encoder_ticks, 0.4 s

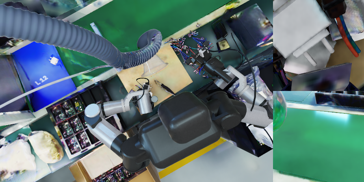R joints 42 -55 -8 -135 -21 2 -64, 345 -311 208, 93 28 -25, 29 -96 1, 103. L joints -62 39 -81 -130 56 91 26, 163 74 46, -1 0 -100, -67 -74 1, 49. Camera 208 93 1383, 3 -2 -100, -46 -89 0
2525,1420,1952,515,1808,2069,1321,103,1347,2490,1130,566,2687,3084,2343,49

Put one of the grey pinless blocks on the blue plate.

2525,1420,1952,515,1808,2069,1321,103,1332,2498,1151,541,2714,3100,2331,8
